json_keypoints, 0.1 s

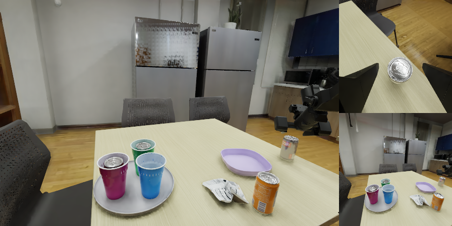R 421 -361 133, 54 -47 -70, -65 -76 1, 79. Camera 19 425 393, 88 -39 -26, -40 -92 3
{"arm": {"points": [356.2, -304.6, 217.0, 452.9, -323.0, 132.2, 388.2, -398.4, 133.1]}}

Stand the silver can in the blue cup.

{"arm": {"points": [358.2, -305.5, 209.7, 454.8, -323.6, 124.7, 389.9, -399.3, 125.6]}}
